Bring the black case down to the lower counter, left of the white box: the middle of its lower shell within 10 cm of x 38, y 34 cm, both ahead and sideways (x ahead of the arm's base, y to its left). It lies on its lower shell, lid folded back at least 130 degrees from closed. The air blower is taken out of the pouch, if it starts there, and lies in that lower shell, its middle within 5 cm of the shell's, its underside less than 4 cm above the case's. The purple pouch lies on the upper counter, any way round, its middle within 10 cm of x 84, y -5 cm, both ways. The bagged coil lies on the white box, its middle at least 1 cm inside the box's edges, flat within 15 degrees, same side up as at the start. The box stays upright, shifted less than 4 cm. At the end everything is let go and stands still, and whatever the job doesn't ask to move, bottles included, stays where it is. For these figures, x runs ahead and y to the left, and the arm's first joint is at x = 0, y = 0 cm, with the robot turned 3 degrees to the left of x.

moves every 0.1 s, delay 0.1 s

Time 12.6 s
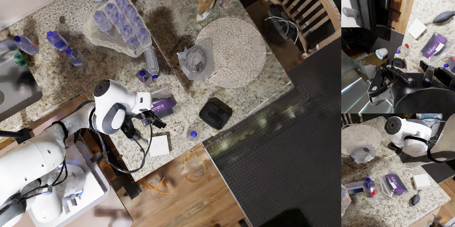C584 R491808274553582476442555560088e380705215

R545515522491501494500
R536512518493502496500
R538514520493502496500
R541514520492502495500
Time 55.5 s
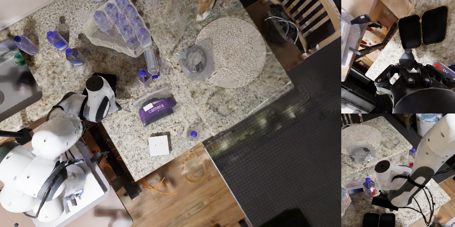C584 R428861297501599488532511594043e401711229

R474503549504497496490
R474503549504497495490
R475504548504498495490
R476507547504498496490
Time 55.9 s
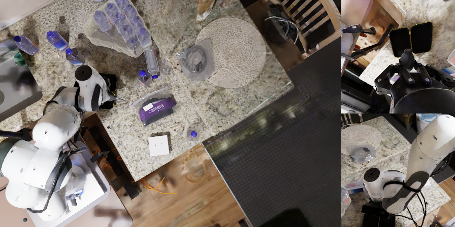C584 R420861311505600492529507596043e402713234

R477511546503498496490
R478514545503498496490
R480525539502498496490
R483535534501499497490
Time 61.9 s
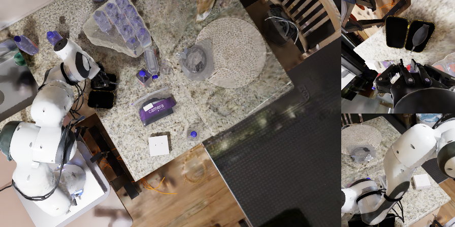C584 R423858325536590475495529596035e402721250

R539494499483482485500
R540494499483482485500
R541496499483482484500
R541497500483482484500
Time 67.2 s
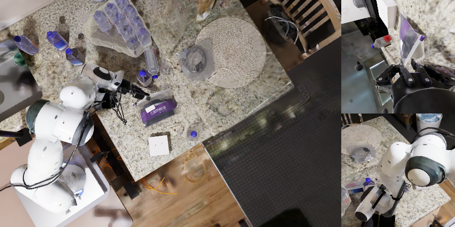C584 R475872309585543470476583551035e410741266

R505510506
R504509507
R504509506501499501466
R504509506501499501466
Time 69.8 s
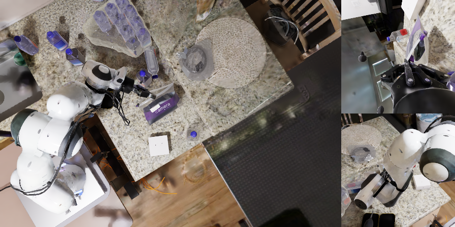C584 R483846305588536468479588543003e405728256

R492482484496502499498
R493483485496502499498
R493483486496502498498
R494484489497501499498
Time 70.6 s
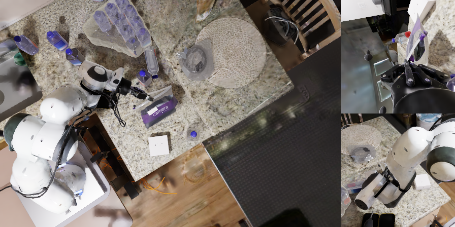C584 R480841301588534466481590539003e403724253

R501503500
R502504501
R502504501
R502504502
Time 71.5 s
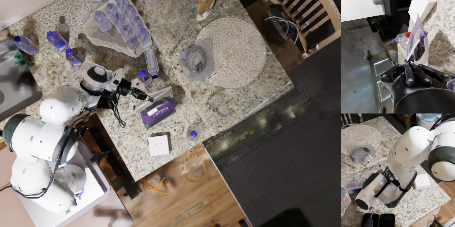C584 R480841300587534465481590539003e403723252

R502501503
R502501503
R502501503
R501501502
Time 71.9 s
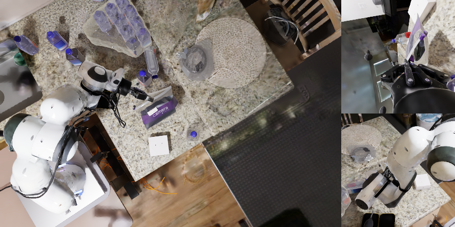C584 R481841301587534465481590539003e403724253

hold
hold
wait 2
R511486501500501499498
R521473501499501498498
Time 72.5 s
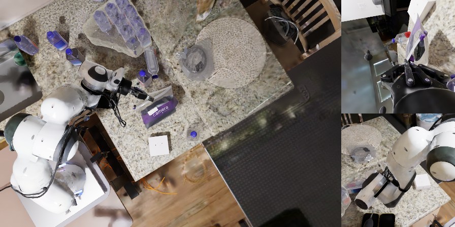C584 R481841301587534465481590539003e403724253

R538460502498502497498
R551449501496502497498
R555453500496503496498
R553461500496502497498
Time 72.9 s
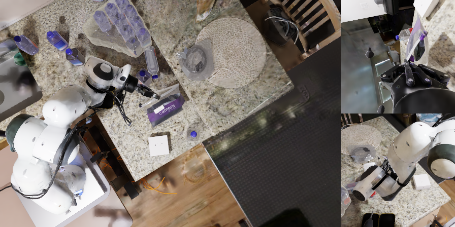C584 R491833303587532463484590540003e405723251

R549471501496502497498
R533483502496501498498
R534492504497500499498
R538498506497500499498
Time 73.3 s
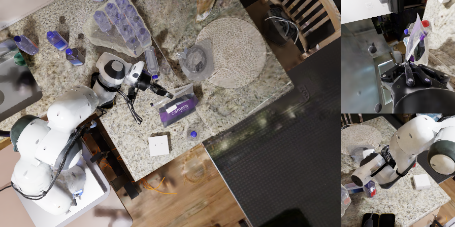C584 R505824302587528460488591539003e408724250

R546500506496500499498
R538500505497500499498
R541502506497500499498
R542503507497500499498
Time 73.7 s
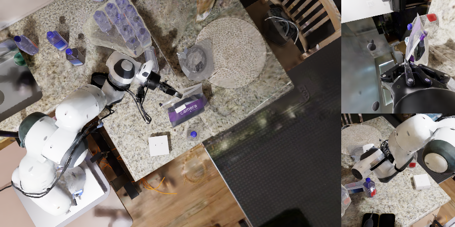C584 R515823302587527458490592537003e412727252

R548503509496500498498
R538503508497500499498
R540504508497500499498
R543504509497500499498
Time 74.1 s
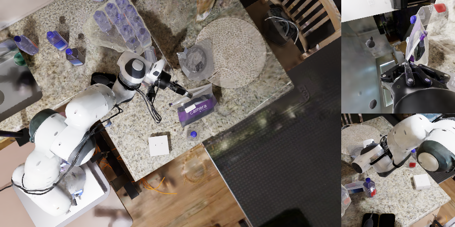C584 R526824302586525456492593536003e416732254

R549502510496500498498
R539502509497500499498
R541504509497500498498
R543506510497500498498
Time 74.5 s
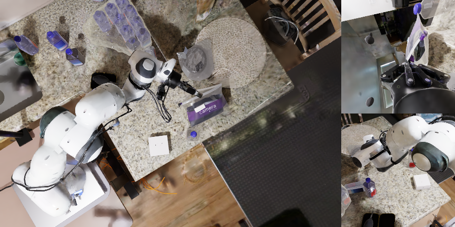C584 R538825303586523455494593535003e421739256

R546506510496500498498
R547513510495500497498
R545519510495500496498
R533517511495499497498
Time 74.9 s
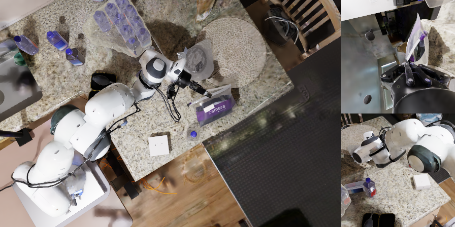C584 R549827303586521453496594534003e426747259

R526520511495499497498
R520519512496498497497
R516516511496498497498
R512514510496498497498
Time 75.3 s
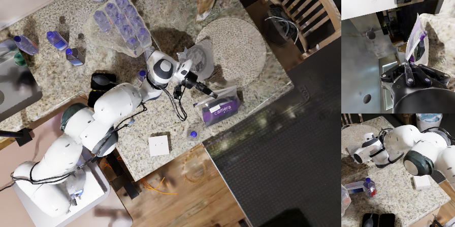C584 R555834304586518452498595532003e430757261

R509512508496499497498
R506509508496499497498
R505504507497499497498
R503502507497499497498
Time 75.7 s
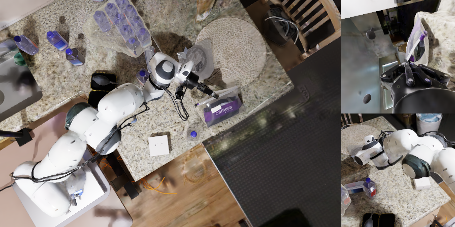C584 R558840304586517452499595530003e432763263

R502502506497499497498
R500505506497499497498
R500508506497499497498
R499509505497499498497
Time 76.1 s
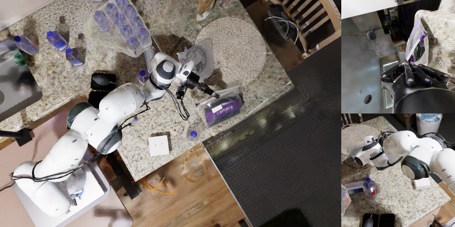C584 R558840304586515452500595530003e432765263

R499508505498499498497
R499508505
R499507504
R499507504
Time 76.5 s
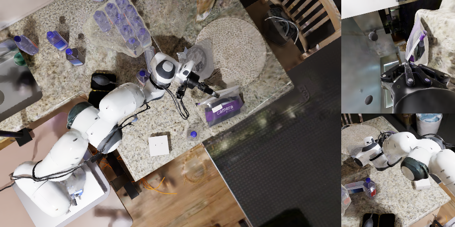C584 R559841305586513452501596529003e432767264

R498507504
R498506503
R498506503499500500540
R499505502500500500540
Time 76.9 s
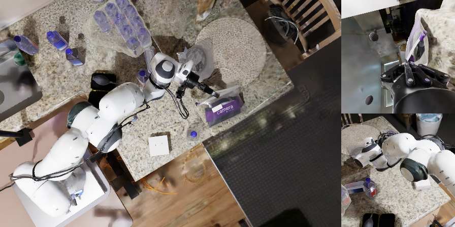C584 R558841305587512452502596527004e432768264

R499505502500500500540
R500500502501500500537
R500495503501500500528
R500493502501500500519
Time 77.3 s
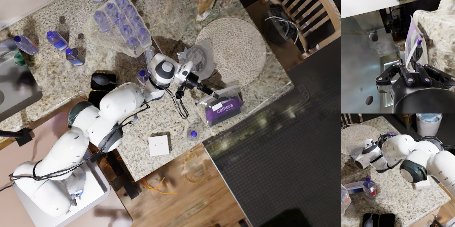C584 R558844305587512452502596527038e432770265

R500495501500500500509
R499497499
R499499498
R499499498
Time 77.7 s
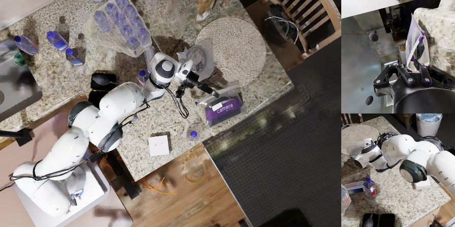C584 R558843306587512452502596528052e432770265

R499499498
R499499499
R499499499
hold
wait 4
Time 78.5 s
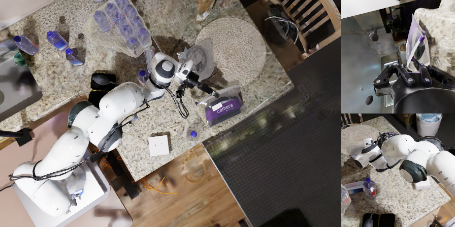C584 R559842306587512452502596527052e432769265

hold
hold
hold
hold
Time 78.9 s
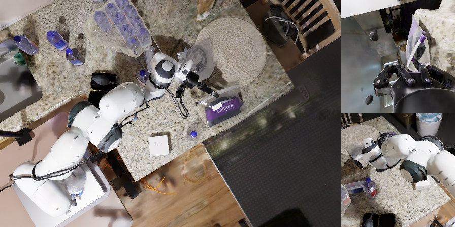C584 R558842306587512452502596527052e432769265

hold
hold
hold
R488499509
R477498517
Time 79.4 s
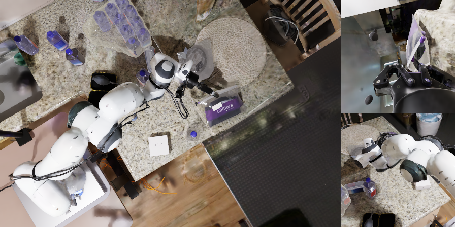C584 R558842306587512452502596527052e431768265

R467496526503500502505
R461494530504500504505
R464492529509499509500
R469491527512498514500
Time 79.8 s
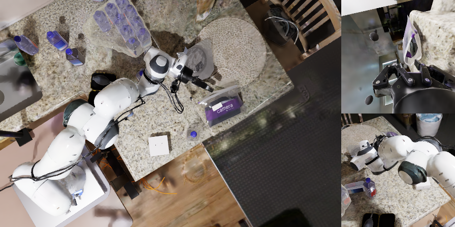C584 R550842314587516454498595530057e428766267

R477491523514497518500
R483492521516496520500
R486493519517496521500
R487496518517496522500
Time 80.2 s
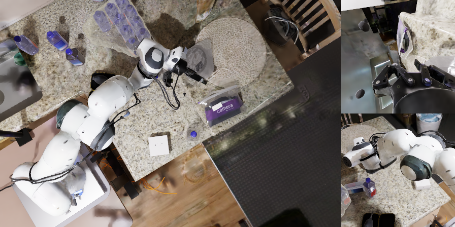C584 R543840324585536461482589543057e427757265

R486498520517496522500
R485499521516495522500
R484500523516495521500
R483502524516495521500
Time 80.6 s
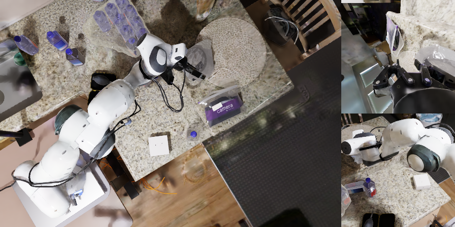C584 R538838331576560473462573556057e429749258

R483504525516495521500
R484505526516496521500
R484507528516496521500
R485509529516496521500
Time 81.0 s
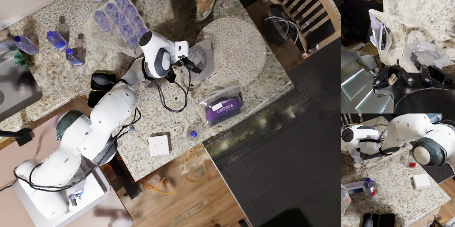C584 R532839340562578489445553565057e431746253

R486511532517495520500
R488514533517496520500
R495514525512497515500
R498516523511498513500
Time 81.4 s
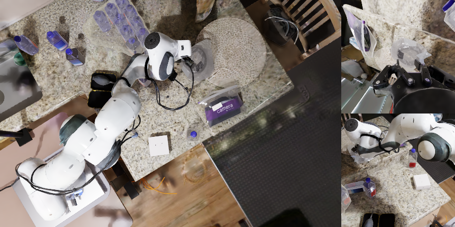C584 R524840348545589505433530568057e435747250

R500516523510498512500
R501515523510498512500
R503513521509499510500
R508510515507500507500
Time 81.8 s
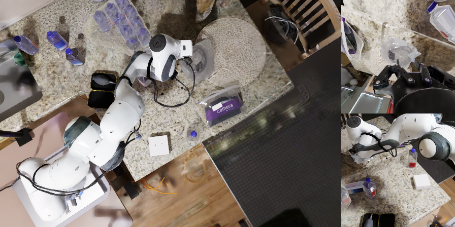C584 R520843354535593514428516568057e437749249

R509509512506500506500
R509509511505500506500
R509508511505500506500
R509508510505500506500
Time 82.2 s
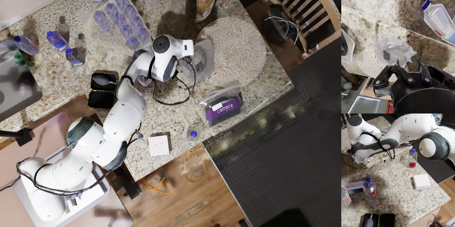C584 R518845358530594519427509568057e439752249

R509509510505500506500
R509509510506501506500
R511508507505501505500
R512506504503501504500
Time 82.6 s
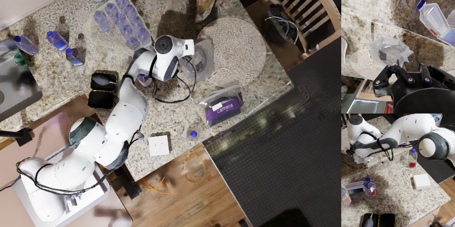C584 R517846361525594523426504567057e440754249

R513505502502501503500
R513504501
R513505500
R513505500
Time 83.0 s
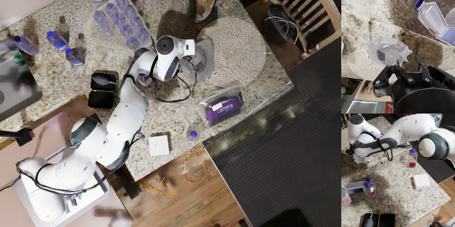C584 R517846362524594524426502567057e441755249

R513504499
R511501499
R507498500
R503496501
